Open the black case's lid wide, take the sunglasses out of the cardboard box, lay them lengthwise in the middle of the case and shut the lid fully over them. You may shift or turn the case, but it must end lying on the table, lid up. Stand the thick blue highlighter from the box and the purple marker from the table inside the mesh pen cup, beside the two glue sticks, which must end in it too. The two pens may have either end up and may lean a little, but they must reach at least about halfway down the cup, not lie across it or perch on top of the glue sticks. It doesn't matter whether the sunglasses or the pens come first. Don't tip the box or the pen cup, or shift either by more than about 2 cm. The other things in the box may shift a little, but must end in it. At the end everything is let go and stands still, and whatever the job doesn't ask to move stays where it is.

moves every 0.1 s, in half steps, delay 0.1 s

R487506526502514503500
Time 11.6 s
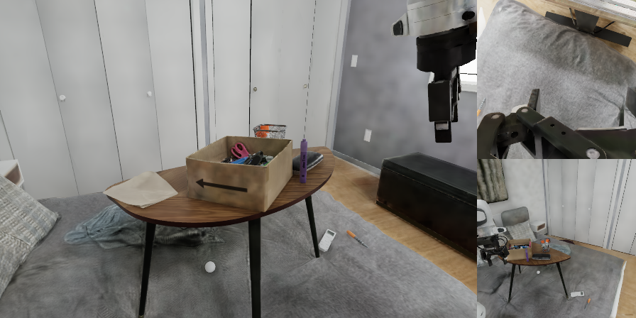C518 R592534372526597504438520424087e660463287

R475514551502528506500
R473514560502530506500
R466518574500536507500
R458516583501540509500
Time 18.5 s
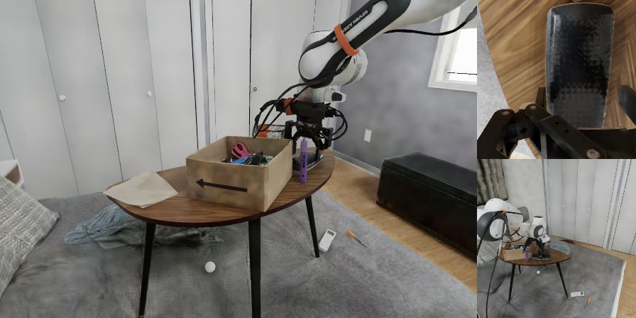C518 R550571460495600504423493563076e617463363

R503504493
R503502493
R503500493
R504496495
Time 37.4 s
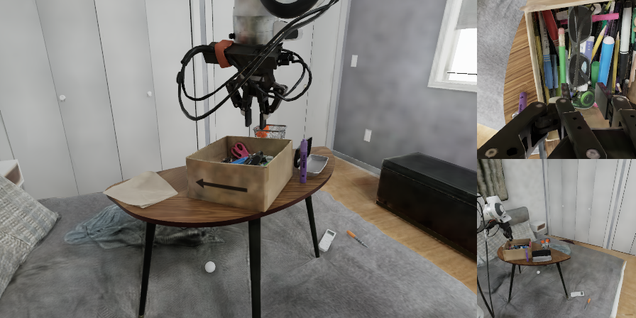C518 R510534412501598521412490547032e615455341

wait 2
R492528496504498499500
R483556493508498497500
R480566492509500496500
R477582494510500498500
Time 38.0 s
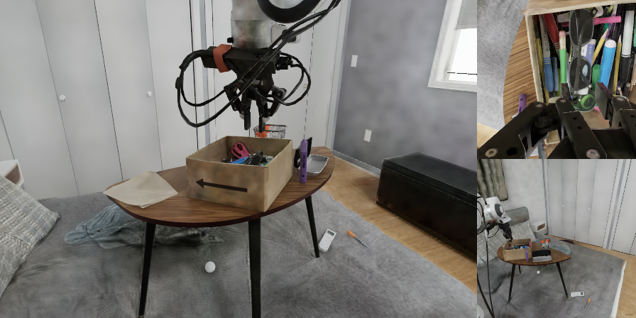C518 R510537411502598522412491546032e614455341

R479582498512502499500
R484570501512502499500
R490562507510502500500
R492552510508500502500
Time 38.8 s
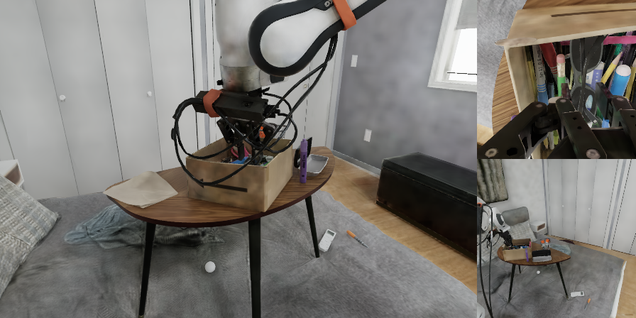C518 R506554411505596526411492546032e609458347

R499520506505500504500
R499520506505500504500
R499520506505500504500
R499522506505500504500
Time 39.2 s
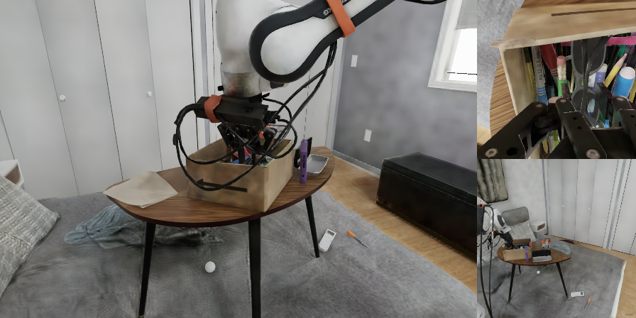C518 R506557412505596526411493546032e608459348

R499522506505500504500
R499516503505500504500
R498512501505500504500
R498506501506500505500
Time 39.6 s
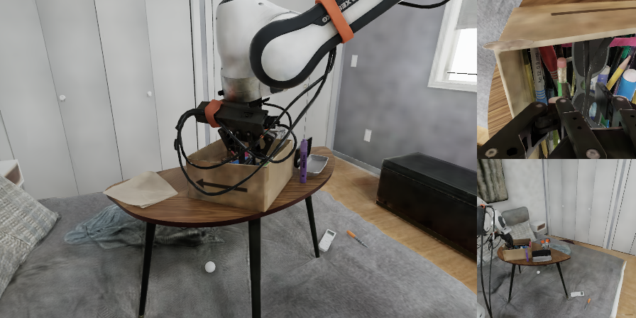C518 R506559413506596526411493546032e608459349

R498504501506500505500
R500504500505500504500
R500504500505500504500
R502504499
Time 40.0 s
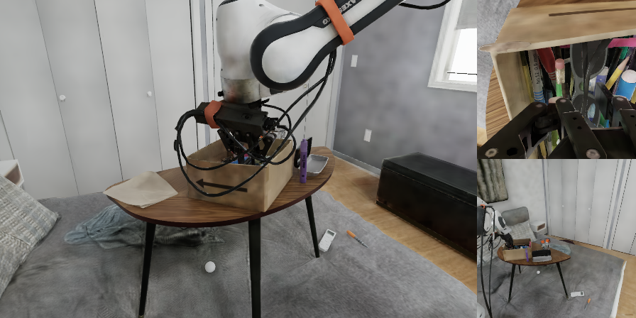C518 R506559413505596527411492546032e608459349

hold
R504498499
R504494499
R504494499
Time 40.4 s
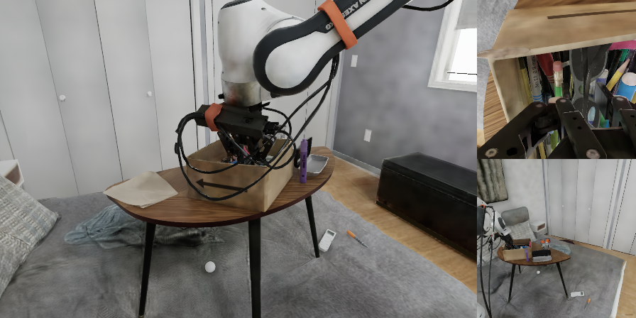C518 R506560413504596528411490545032e608459348

R503496501
hold
hold
hold
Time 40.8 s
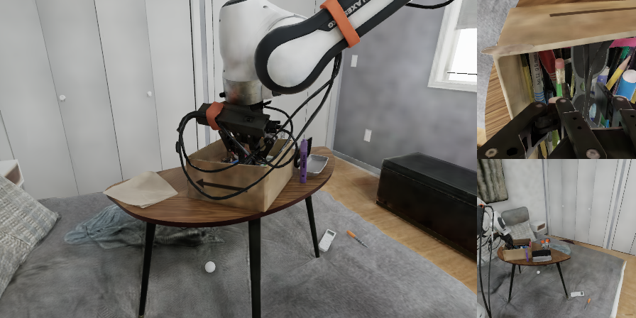C518 R506559413504596529411490545032e609459348

hold
R500500500498500501467
R500500500498500501467
R500500500498500501470
R499502498498500501480
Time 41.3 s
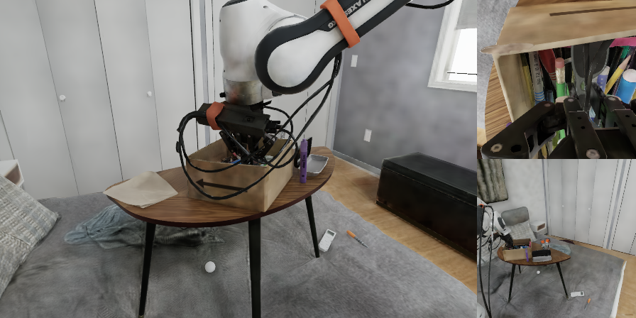C518 R506559413504596529412490545015e609459348

R500484500498500501489
R502466503498500501493
R505438507498500501493
R506416508497500499493
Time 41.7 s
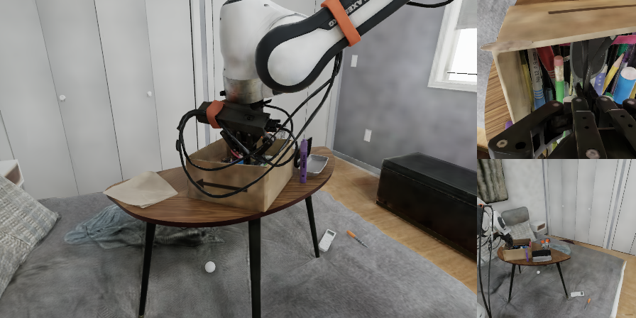C518 R506558413503596529412489546007e609458347

R514392513
R519376516
R539400531493496500493
R557430543490496502493
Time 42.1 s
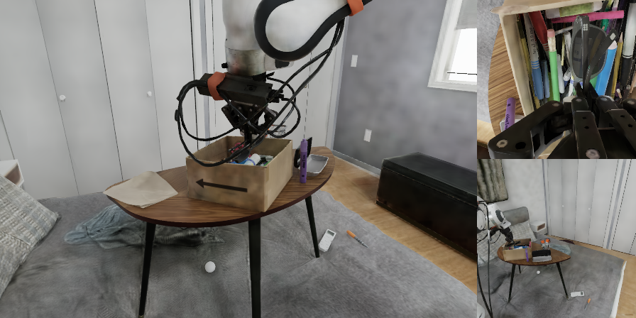C518 R508543416502595530412487546007e612456344

R572460552486494505493
R582484555486494505493
R582496552487492506493
R579500550488492508493
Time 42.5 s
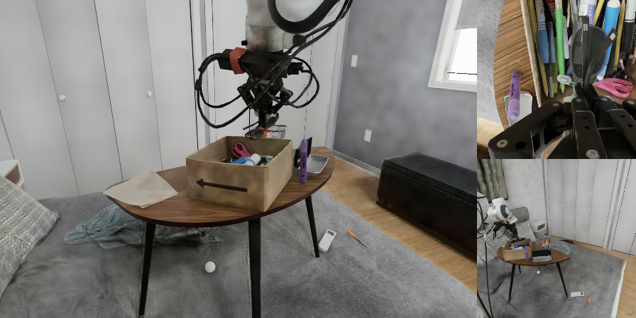C518 R517536425499597526412487546007e617454341

R558500531491492508493
R556500532491492508493
R559498532491492508493
R567498541491492508493
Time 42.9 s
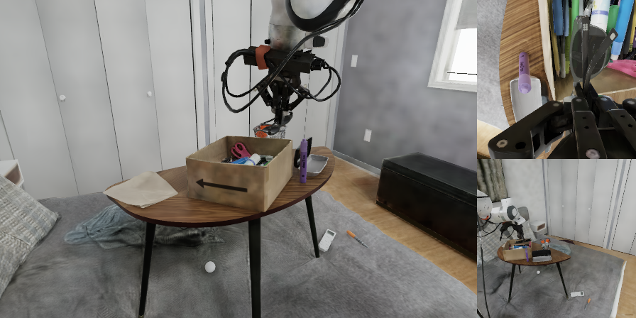C518 R528536432495597522412485545007e621453340

R554498536493492507493
R555498537492492510493
R555500537492492510493
R564500543491492511493
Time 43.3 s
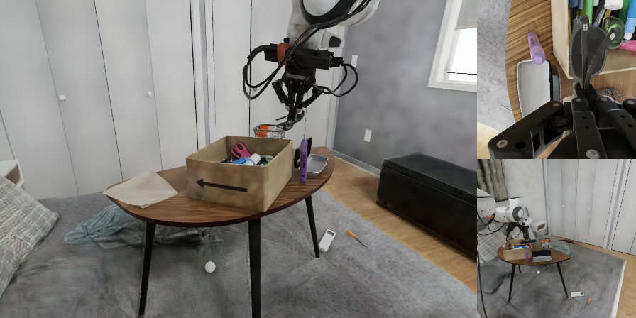C518 R537536439491598518411484544007e624453339

R551500535493492507493
R552500537491492508493
R553500538492492510493
R560500544491492511493
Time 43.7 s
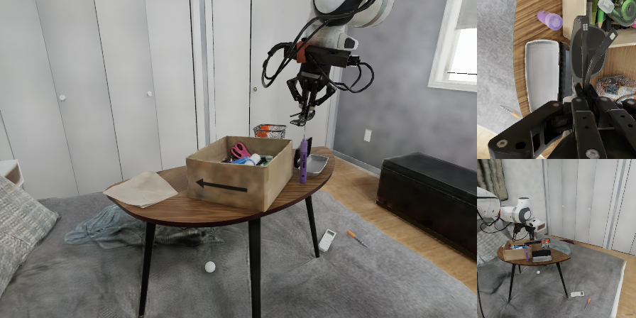C518 R547536446487598515411481543007e626452340

R547500536491492508493
R547520529493492507493
R540538519492492506493
R537550515492492506493
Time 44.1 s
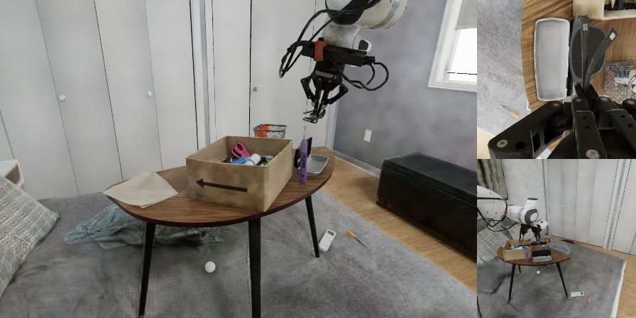C518 R556537452483598513412479542007e628453341

R524544513495494506493
R512544506496494505493
R503542501498496504493
R498540497498496504493
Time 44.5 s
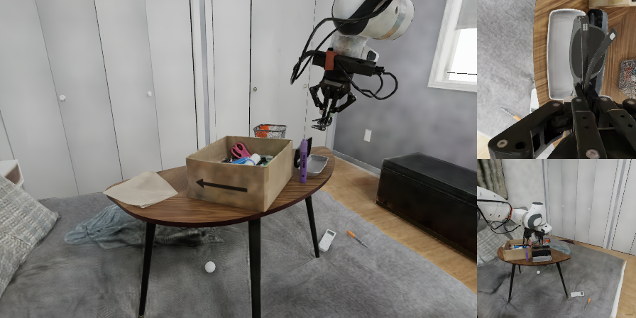C518 R562543454481598510411479541007e628453343

R497538495
R498532497
R499528498
R497526499
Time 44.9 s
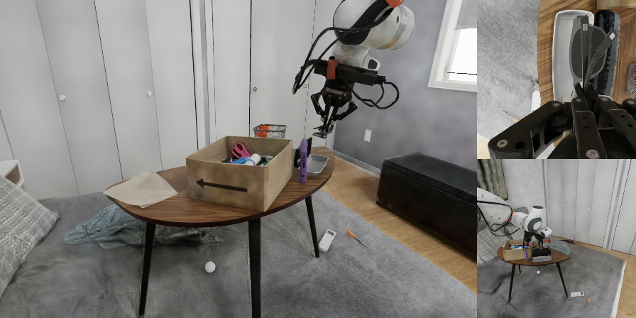C518 R563548453481598510412478541007e628453343

R497524499
R496524501
R496520501
R494514502
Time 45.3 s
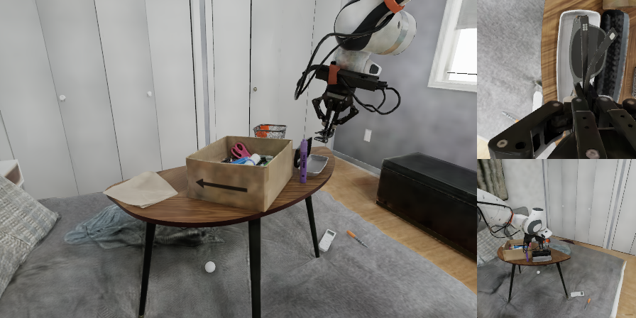C518 R564551453481598510412478541007e628453343

R492510503
R491506504
R491504504
R492504503
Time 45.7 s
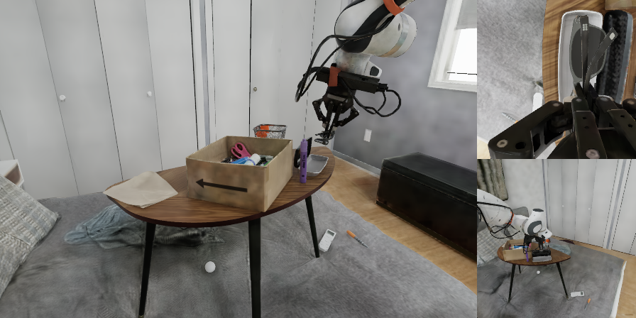C518 R564552452480598510411478541007e628453343

R493502505
R493500505
R493498505
R495496503
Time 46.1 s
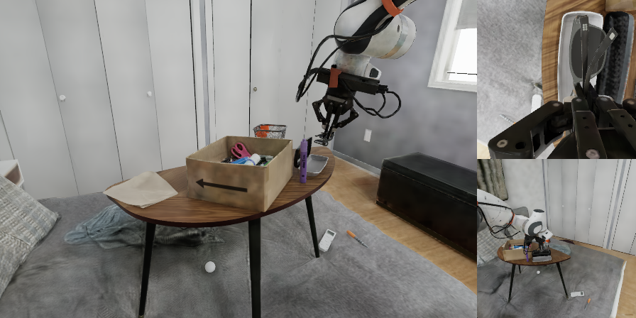C518 R563553453480597509411478540007e628453344

R497498502
hold
hold
hold
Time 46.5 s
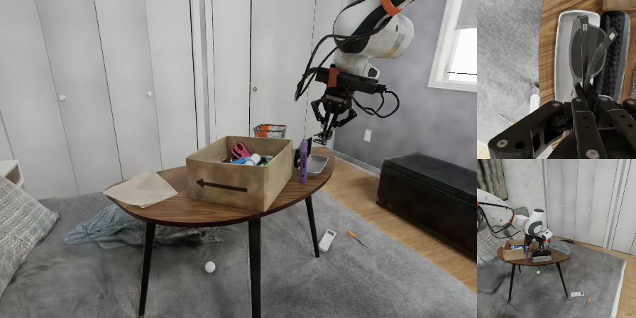C518 R563552453479597509411477540007e628453345

hold
R495528503
R488552508
R488552508
R486560512
R488556511
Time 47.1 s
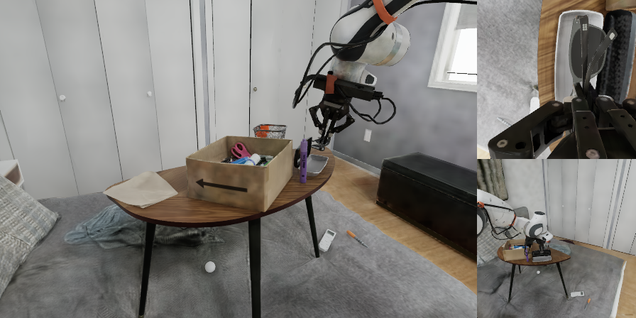C518 R562558454479597508411478540007e627454348

R490550510
R490544507
R491538504
R494532502
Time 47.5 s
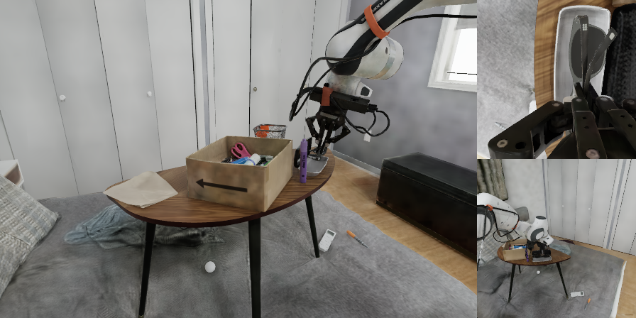C518 R560565455479597508411477540007e626456352

R496522501
R497520499
R497518499
R496520498
